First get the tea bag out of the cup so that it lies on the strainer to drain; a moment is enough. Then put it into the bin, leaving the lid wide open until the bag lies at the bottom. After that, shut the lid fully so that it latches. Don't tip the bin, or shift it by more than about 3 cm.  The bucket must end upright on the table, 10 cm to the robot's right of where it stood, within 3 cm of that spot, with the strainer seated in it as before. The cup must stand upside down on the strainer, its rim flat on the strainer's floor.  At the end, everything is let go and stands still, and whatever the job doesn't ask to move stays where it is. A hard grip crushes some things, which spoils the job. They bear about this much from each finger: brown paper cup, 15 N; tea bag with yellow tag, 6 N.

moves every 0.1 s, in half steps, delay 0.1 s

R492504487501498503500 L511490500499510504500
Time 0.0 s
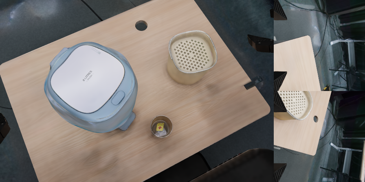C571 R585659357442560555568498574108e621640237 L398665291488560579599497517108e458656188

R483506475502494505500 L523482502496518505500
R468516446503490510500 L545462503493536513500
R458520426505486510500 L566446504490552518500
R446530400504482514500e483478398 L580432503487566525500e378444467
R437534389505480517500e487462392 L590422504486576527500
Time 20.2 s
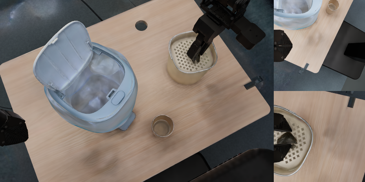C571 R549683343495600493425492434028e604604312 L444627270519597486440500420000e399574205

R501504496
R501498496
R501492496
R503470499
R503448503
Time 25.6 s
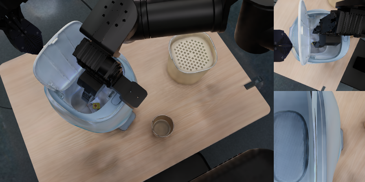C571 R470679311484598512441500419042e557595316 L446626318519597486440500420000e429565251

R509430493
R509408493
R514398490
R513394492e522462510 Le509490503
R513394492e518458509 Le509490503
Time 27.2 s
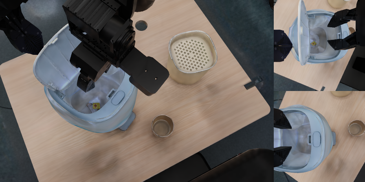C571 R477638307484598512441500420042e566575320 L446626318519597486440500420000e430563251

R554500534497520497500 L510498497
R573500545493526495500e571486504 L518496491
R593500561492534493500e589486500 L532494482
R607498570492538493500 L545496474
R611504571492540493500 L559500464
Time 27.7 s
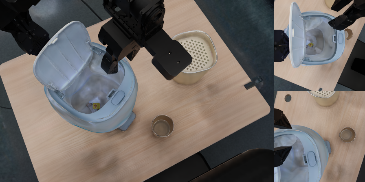C571 R491638315489599510427499432042e579573321 L450626316520597486441501420000e429559249

R609508568490540492500 L567506456
R596530559491534495500 L565520453
R584550555493532495500 L559532453
R571582540492528493505 L552542455
R560602534493524495505 L546546459e488504492
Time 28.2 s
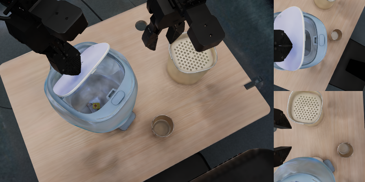C571 R518645333497600504408499461042e601577317 L468631306520597487440501420000e427549243

R549602524493518495506 L541546463e489512496
R544594520493516495500 L542542466
R528568512497512497500 L533536473
R523546508497508497500 L522532480
R509520503 L513528488
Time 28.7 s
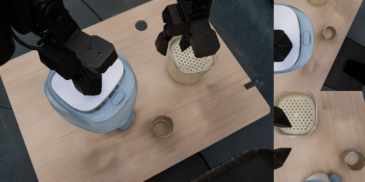C571 R528666339500600500403500475048e606583316 L478641298519597487440501420000e426550242

R506508502 L507526492
L502520494e494518504
L501514496e492516504
L501514496
L499514496
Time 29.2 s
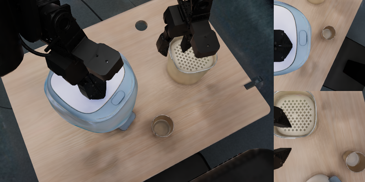C571 R529668339500600500403500476049e606584316 L480644297519597487440501420000e425551242

L496508492
L495502490
L491488484
L487474483
L486464486
L488464487
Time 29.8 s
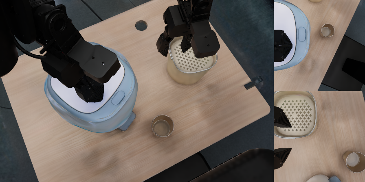C571 R529668339500600500403500476049e606584316 L478642295519597486440500420000e424550240

L493472491
L496480494e489502490
L498490495e491508495
hold
hold
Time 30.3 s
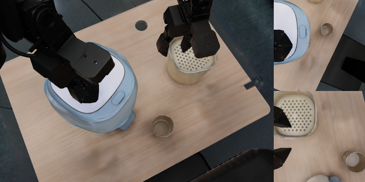C571 R529668339500600500403500476049e606584316 L477636292519597486440500420000e421548236

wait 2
R500508500500500500492 L492498493
R500514500500500500492 L484496486
R503528499500500500493 L465490468
R503538497 L453488454
R504542495 L440486443
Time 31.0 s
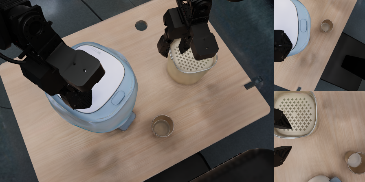C571 R529672339500600500403500476041e606585315 L472635288519597486440500420000e418549230

R501540496 L432484434e448520420
R501530498 L437484439e451526423
R501520498 L452486449
R500510500501500498466 L466488465
R501504498501500498466 L477494475
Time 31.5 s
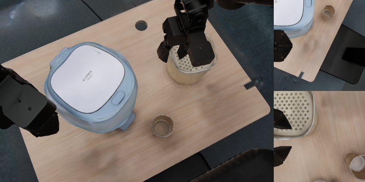C571 R529679339500600500403500476041e604588316 L458631274519597486440500420000e407552213

R501500498500500500475 L489496488
R501500498500500500492 L495498496
R508500503 L498500499
R515500505
R529500514
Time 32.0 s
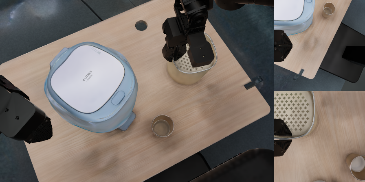C571 R529679339500600500403500476009e604588316 L455630271519597486440500420000e406553209

R539500522
R551500529
R559500531
R562500535e526508488
R560500534e523508489
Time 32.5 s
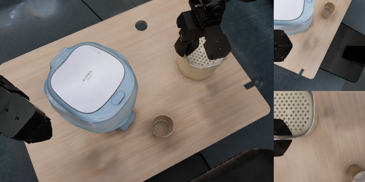C571 R540679344500600500403500475009e610587314 L455630271519597486440500420000e406553209

R552502527
R544502524
R534500518
R526500516
R514500509500502500532
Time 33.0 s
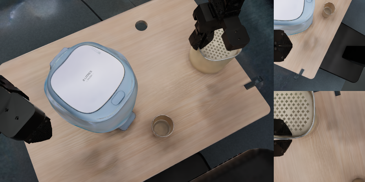C571 R550679349500600500403500475009e613588312 L454630271519597486440500420000e406553209

R507500505500500500532
R504500501500500500524
R501500503500500500509
hold
hold
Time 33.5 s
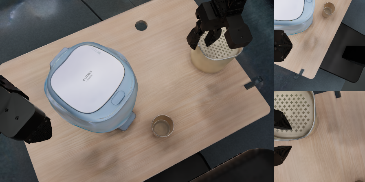C571 R552679351500600500403500475039e613588312 L454630271519597486440500420000e406553209

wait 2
R498486499
R496470499
R481452489492512506500
R467442480485520514500
R441444464473534522500
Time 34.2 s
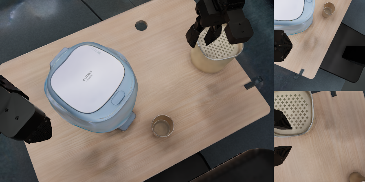C571 R549673348497600495402496481039e615586311 L454630271519597486440500420000e406553209

R420448450462546529500
R420466433456554533506
R424484420451558536506
R450504402449558535517e567522447
R470520387448558534515e576518434
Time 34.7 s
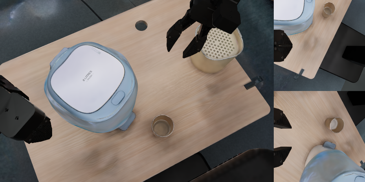C571 R528662332458586469411469533045e622587306 L454630271519597486440500420000e406553209

R494532373447558536529
R508540365448558534523
R517550362444556533533
R517550362446554534523
R523566381450550529526
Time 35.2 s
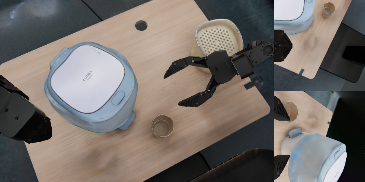C571 R523668306419551471451469582079e638588291 L454630271519597486440500420000e406553209

R528580397452546528517
R528592432461534520513
R532598452470524513507
R521574482482518509500
R516556484488508504500e480560478
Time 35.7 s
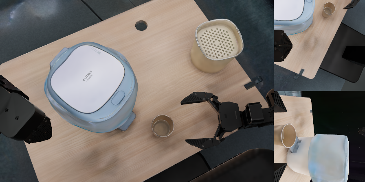C571 R528684288402521494493495600107e631607291 L454630271519597486440500420000e406553209

R509528499496504501500e496530482
R504512499
hold
hold
hold
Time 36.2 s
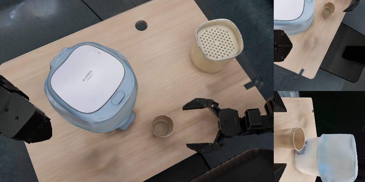C571 R530691286402519496496500600108e629615288 L454630271519597486440500420000e406553209

R496504501
R489510500
R476522502500500500487
R469532504500500500487
R459534502499500502482
R455534501500500500487
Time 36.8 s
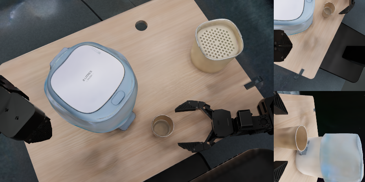C571 R525696286402519496496500600097e625619288 L454630271519597486440500420000e406553209

R460524501500500500491
R466516501500500500495
R476508502
R482502502
R492502504500502500471
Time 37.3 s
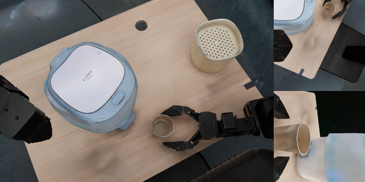C571 R518701285402520496496500600086e620625288 L454630271519597486440500420000e406553209

R495500502499502502471
R497500503499500502477
R499500502500500500491
hold
hold
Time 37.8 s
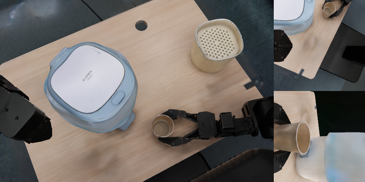C571 R517701286402519497497500600059e619625288 L454630271519597486440500420000e406553209

R499490502
R499482502
R502454505504502501500
R504432506508502501500
R506404513517504500500e562426499
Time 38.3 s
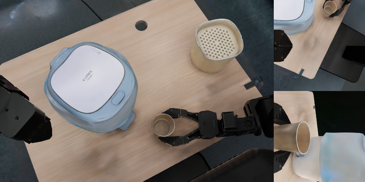C571 R517696286402520497497498600059e623620289 L454630271519597486440500420000e406553209

R506386519525508500500e568412492
R510386520525508502500
R510400514523506502500
R505426515518506502500
R501448509512504502500
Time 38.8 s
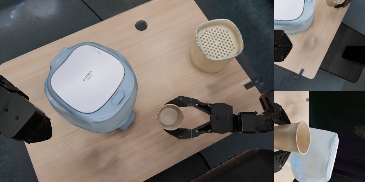C571 R519672290402520507502478598059e636601288 L454630271519597486440500420000e406553209

R501476504
R499490502
R500496500
R500496500
R500496500
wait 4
R506494513510500497500
R513488524520500497500
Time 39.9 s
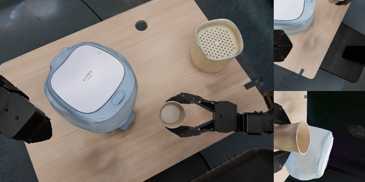C571 R520667291402519509503473596059e638596287 L454630271519597486440500420000e406553209

R529478549542502496500
R543472564560502493500
R557462586576504489500
R563454597585504488500
R564454601588506486500
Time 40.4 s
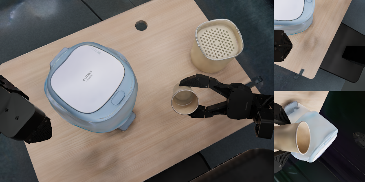C571 R530660306404518520501429571059e642586285 L454630271519597486440500420000e406553209

R565460599588506485500
R562468594586510478500
R562476594586514473500
R557486584585516471500
R558496582582520465500e496496505
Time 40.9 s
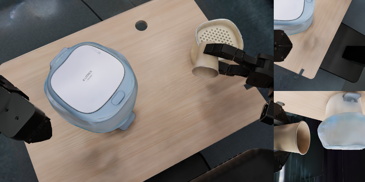C571 R546652331409512541485401496059e645575280 L454630271519597486440500420000e406553209

R556502575580520465500e492516516
R554510568581520463500
R545522558580516460500
R538532548578514460500
R530540536574510458500
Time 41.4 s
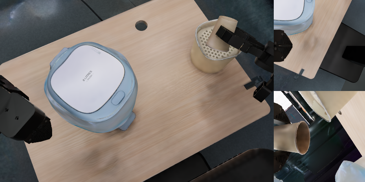C571 R559651349420502560453436439059e644581282 L454630271519597486440500420000e406553209

R524550523570506459500
R519552517554504466500
R513554511539502474500
R508546507522500485500
R505544504508500494500
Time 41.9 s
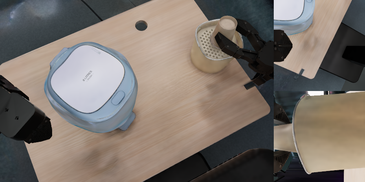C571 R564661356422492562438495422059e637602287 L454630271519597486440500420000e406553209

R501534498
R501528498e496528486
R503516499e502518484
R504510499
R503506499
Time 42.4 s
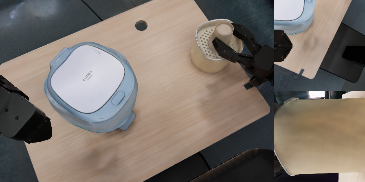C571 R564668357422492562438500421059e634610285 L454630271519597486440500420000e406553209

hold
hold
hold
R502500501500502500531
R500500500500502500531
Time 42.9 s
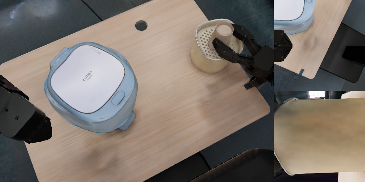C571 R564669356422491562438500421062e634611285 L454630271519597486440500420000e406553209

R498500499500500500524
R500500500500500500510
R506498496
R512496491
R523492483
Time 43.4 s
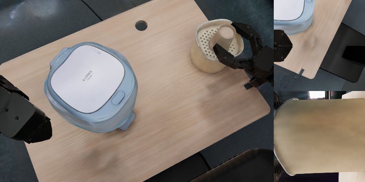C571 R565668356422491562438500422090e634610284 L454630271519597486440500420000e406553209

R532488475
R544482467
R553474459e528466480
R553474459e528464480
R549472462
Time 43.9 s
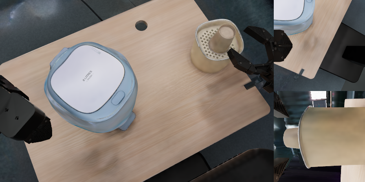C571 R574663349422491562438500422090e639605282 L454630271519597486440500420000e406553209

R535480472
R524488481
R510496489
R505498498
hold
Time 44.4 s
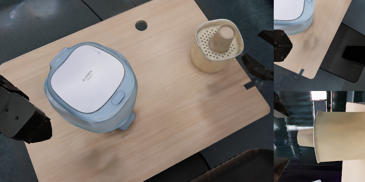C571 R581659343422492562438500422090e642600280 L454630271519597486440500420000e406553209

hold
hold
hold
hold
hold
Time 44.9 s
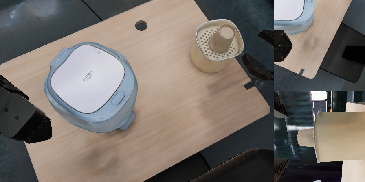C571 R581659343422492562438500422090e642600280 L454630271519597486440500420000e406553209

hold
hold
hold
hold
hold
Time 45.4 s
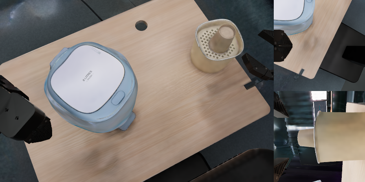C571 R581659343422491562438500422090e642599280 L454630271519597486440500420000e406553209

hold
hold
hold
hold
hold
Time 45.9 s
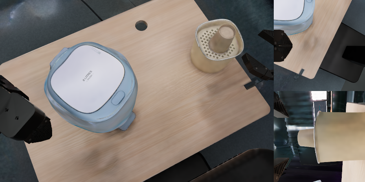C571 R581659343422491562438500422090e642599280 L454630271519597486440500420000e406553209

done
